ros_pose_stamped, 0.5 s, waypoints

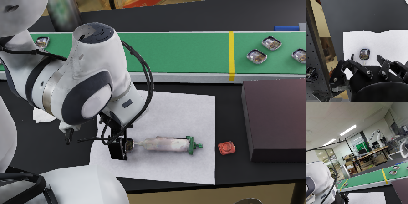R 355 -15 16, 0 0 -100, 100 0 0, 88. Camera -123 -204 748, 63 14 -76, 9 -99 -11
pose: {position: {x: 0.3553, y: -0.0148, z: 0.0162}, orientation: {x: -0.709, y: -0.706, z: 0.001, w: 0.000}}
gripper: {position: 0.0876}

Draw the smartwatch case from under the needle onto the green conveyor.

pose: {position: {x: 0.3535, y: -0.0104, z: 0.0171}, orientation: {x: -0.717, y: -0.697, z: 0.002, w: -0.001}}
gripper: {position: 0.0880}
